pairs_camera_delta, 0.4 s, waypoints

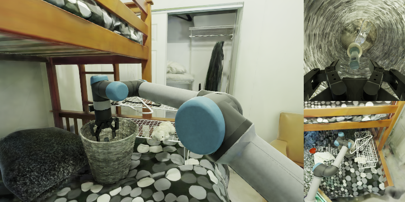R -224 181 748, 3 96 26, 81 -17 56, 64. Camera 556, 0 -98 -20

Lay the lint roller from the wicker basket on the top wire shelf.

position x=+2 y=+41 z=+10 rotation rx=-0.7 ry=+0.0 rz=-0.4 grip=+1
